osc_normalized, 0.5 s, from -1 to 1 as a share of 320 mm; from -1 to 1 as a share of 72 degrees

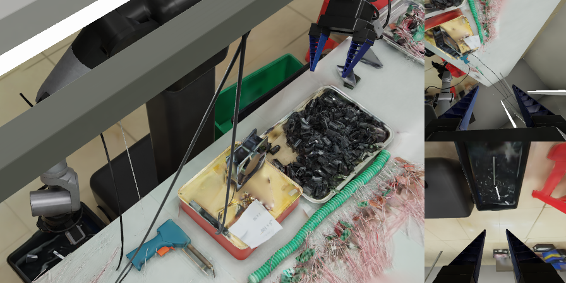R -137 -472 -231, -30 0 -95, 0 -100 0, 47. L 352 41 443, 33 -71 -62, 88 0 47, 80. Camera 717 -630 1227, -42 40 -82, 69 72 0

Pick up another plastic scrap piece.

[0.040, 0.013, 0.144, 0.029, -0.032, 0.008, 0.07, 0.000, 0.000, 0.000, 0.000, 0.000, 0.000, -0.57]
